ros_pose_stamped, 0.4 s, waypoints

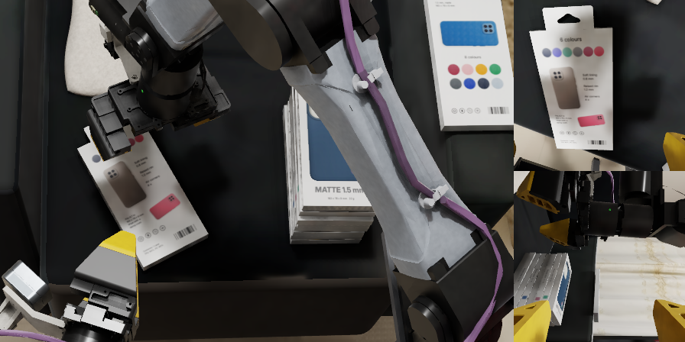R -277 334 222, 37 93 -1, -1 2 100, 67. L -235 516 113, -9 -2 -100, 92 38 -9, 92. Camera -276 10 1229, 13 37 -92, 99 -9 10
right_pose: {position: {x: -0.2771, y: 0.3343, z: 0.2221}, orientation: {x: 0.129, y: 0.699, z: 0.689, w: 0.141}}
right_gripper: {position: 0.0668}
left_pose: {position: {x: -0.2352, y: 0.5163, z: 0.1132}, orientation: {x: -0.558, y: -0.828, z: 0.033, w: 0.035}}
left_gripper: {position: 0.0923}

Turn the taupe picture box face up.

right_pose: {position: {x: -0.2771, y: 0.3344, z: 0.2224}, orientation: {x: 0.130, y: 0.699, z: 0.689, w: 0.140}}
right_gripper: {position: 0.0670}
left_pose: {position: {x: -0.2386, y: 0.5070, z: 0.0872}, orientation: {x: -0.538, y: -0.842, z: 0.035, w: 0.021}}
left_gripper: {position: 0.0930}
